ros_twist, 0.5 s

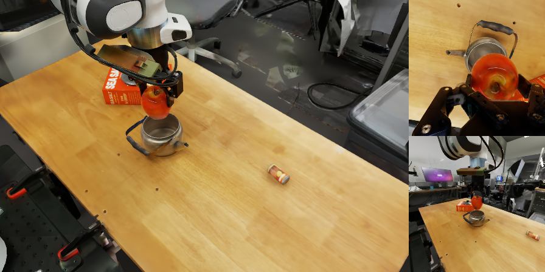R 500 14 161, 0 0 -100, -27 96 0, 69. Camera 145 -503 701, 48 48 -74, 71 -71 0

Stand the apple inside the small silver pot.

twist: {linear: {x: 0.000, y: 0.001, z: -0.068}, angular: {x: 0.00, y: 0.00, z: 0.00}}
gripper: {position: 0.029}
